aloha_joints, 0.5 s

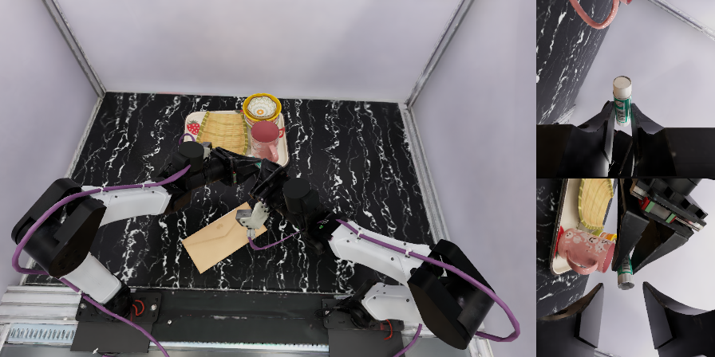R joints 45 73 32 22 4 -100, 311 -53 185, 71 62 -32, 10 37 93, 49. L joints -34 95 44 32 19 -107, 337 -21 174, 57 -77 -29, 47 2 88, 18. Camera -128 -50 870, 52 -1 -86, 3 -100 2
[-0.592, 1.652, 0.774, 0.560, 0.333, -1.875, 0.21, 0.788, 1.283, 0.557, 0.383, 0.074, -1.753, 0.56]

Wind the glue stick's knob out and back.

[-0.575, 1.651, 0.784, 0.541, 0.347, -1.832, 0.00, 0.785, 1.228, 0.541, 0.335, 0.043, -1.758, 0.55]
